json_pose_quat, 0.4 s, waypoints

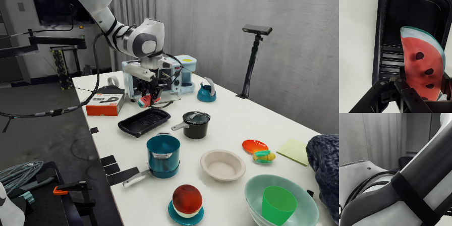R 533 367 123, -9 11 -99, -47 87 14, 47. Camera 237 -435 519, 40 78 -47, 89 -45 0
{"arm": {"position": [0.533, 0.367, 0.123], "rotation": [0.030, 0.246, -0.967, -0.063], "gripper": 0.047}}

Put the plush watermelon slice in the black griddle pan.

{"arm": {"position": [0.549, 0.380, 0.033], "rotation": [0.026, 0.238, -0.969, -0.062], "gripper": 0.008}}
